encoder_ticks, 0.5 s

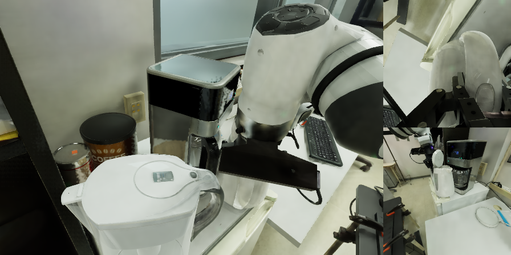R joints 4 9 20 -125 -25 125 110, 506 158 313, 5 -29 -96, 93 36 -6, 33. Camera 430 525 650, 46 -70 -55, -80 -59 7
2092,2149,2280,627,1759,3472,3305,33

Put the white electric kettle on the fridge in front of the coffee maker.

2093,2144,2280,626,1760,3463,3302,0
